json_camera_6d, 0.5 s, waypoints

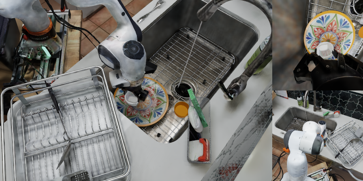R -17 26 1021, -2 45 89, 86 46 -22, 69. Camera 777, 1 -47 -88
{"arm": {"position": [-0.017, 0.026, 1.021], "rotation": [0.511, -0.761, 0.400, 0.859, 0.464, -0.216], "gripper": 0.069}}

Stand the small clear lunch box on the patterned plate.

{"arm": {"position": [-0.012, 0.042, 1.025], "rotation": [0.517, -0.755, 0.403, 0.856, 0.463, -0.232], "gripper": 0.029}}
